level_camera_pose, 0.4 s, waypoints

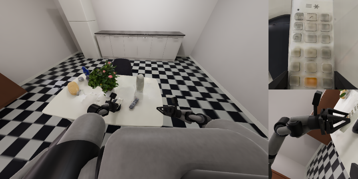R 175 468 275, -96 -11 25, 4 86 52, 72. L -165 571 370, 27 74 62, 92 0 -40, 42. Base. Camera 637, 0 71 70, 100 0 0
R544617319404489525504586552072 L459643342527574562592500460042 B500500500

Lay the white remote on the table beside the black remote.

R544617319404489525503585552072 L485642342532573561589499455000
